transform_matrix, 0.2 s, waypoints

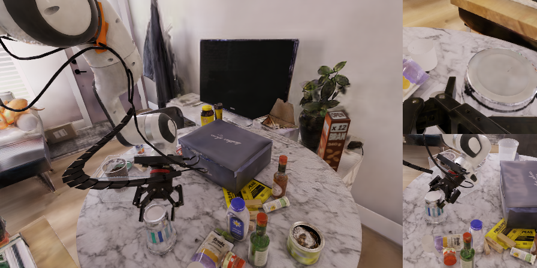R 340 -49 91, -69 -53 -50, -61 79 0, 89. Camera 152 -415 573, 66 58 -47, 63 -77 -7
matrix: -0.396 -0.610 -0.686 0.340 -0.306 0.792 -0.527 -0.049 0.865 0.001 -0.501 0.091; gripper: 0.089

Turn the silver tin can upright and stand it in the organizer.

matrix: -0.394 -0.611 -0.686 0.339 -0.307 0.791 -0.529 -0.049 0.866 0.002 -0.499 0.091
